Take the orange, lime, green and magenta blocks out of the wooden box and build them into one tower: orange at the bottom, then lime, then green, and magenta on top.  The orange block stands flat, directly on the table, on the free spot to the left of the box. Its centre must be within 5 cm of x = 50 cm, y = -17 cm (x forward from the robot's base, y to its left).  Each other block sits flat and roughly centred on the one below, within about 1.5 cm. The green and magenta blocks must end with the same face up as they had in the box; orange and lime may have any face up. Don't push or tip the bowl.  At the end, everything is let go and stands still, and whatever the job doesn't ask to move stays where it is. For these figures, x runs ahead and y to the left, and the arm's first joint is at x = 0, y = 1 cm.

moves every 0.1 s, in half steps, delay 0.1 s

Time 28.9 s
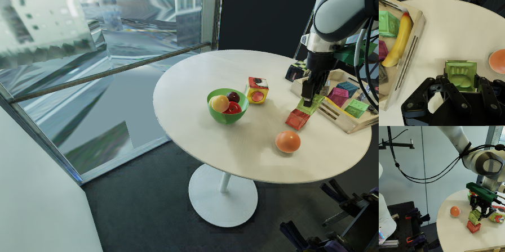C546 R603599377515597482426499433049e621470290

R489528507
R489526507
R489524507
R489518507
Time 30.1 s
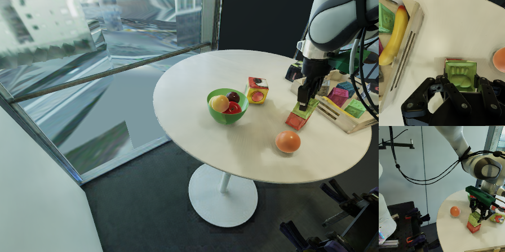C546 R602603378514598483426499433049e620472292

hold
hold
R502498501500500500530
R502498501500500500530
R502500501500500500530
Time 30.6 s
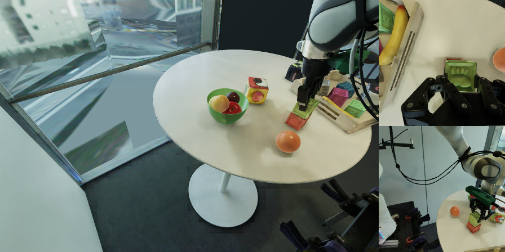C546 R602603378514598483426499433056e620472292

R502500501500500500523
R502496501500500500514
R502494501500500500506
R502478501
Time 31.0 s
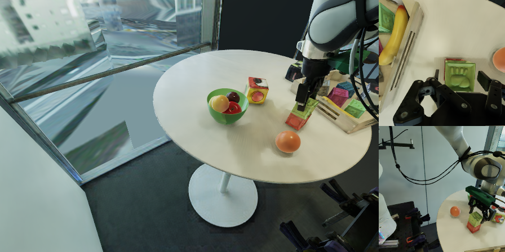C546 R602603378514598483426499433079e620472292

R502464501
R500442500
R501424498
R524412498500500500500
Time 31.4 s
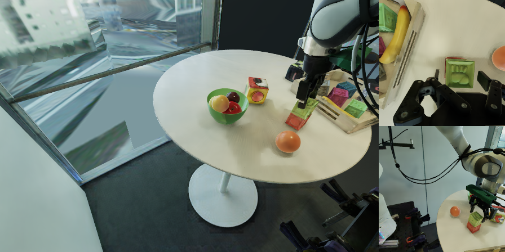C546 R602600379514598485426500433079e621470291

R546408501501500503500
R574430503502498504500
R594454505501496505500
R605476502501496507500
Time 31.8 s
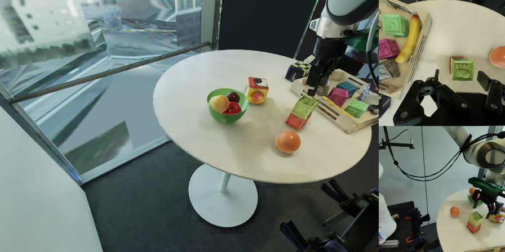C546 R607589381513598487425501434079e624467286

R579492494499496506500
R574500496502494508500
R572504499504494509500
R580504502507494511500
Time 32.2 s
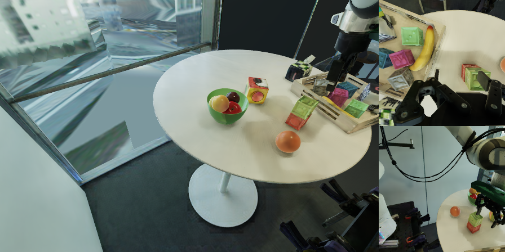C546 R621587383511599488424501435079e628466284

R564502500506494510500
R567502499506496510500
R566504501506496513500
R574506503508496514500
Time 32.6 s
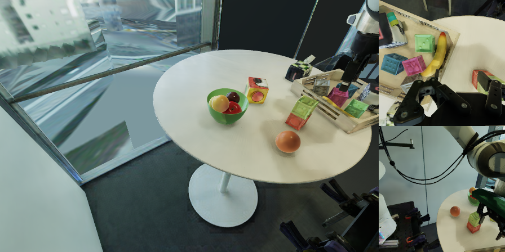C546 R635588385510599492425502434079e631466284

R559504501505496515500
R562510501506496513500
R564514504506496513500
R567520508506496513500
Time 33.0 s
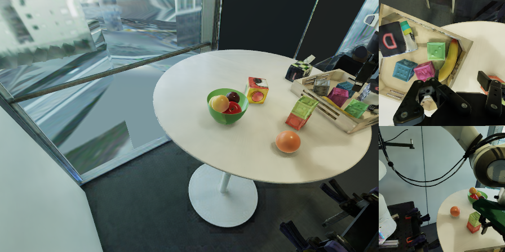C546 R645589386507600495425502434079e634466285

R556520507505496512500
R544530507503496511500
R530536508504496509500
R521540507504496509500
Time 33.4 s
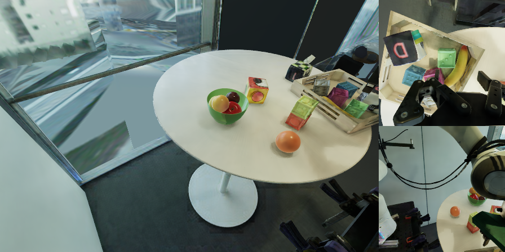C546 R655591387504600497425501434079e636466286

R517538507502496508500
R515534506502496508500
R513528505502496508500
R510522506503496506500
